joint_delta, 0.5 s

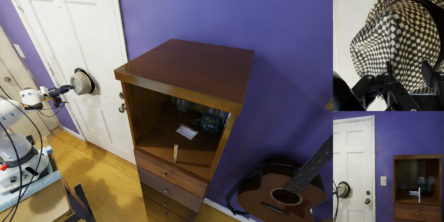R joints -51 -81 119 -102 -38 123 126, 386 526 -456, 96 -24 13, 25 95 -16, 47. Camera 255 -813 202, 50 59 -64, 76 -65 1

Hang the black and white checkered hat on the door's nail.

R496518509493494503502501
